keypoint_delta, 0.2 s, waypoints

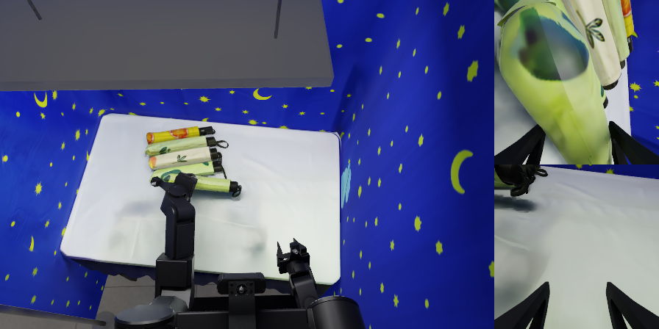R 153 1234 306, -21 42 88, 97 0 23, 54. L -186 1191 511, 18 70 69, 34 -70 62, 59. Camera 1287, 1 90 44, 100 -1 0

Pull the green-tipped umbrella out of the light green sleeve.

R500501500494499499503499501 L536488519528520469526489503
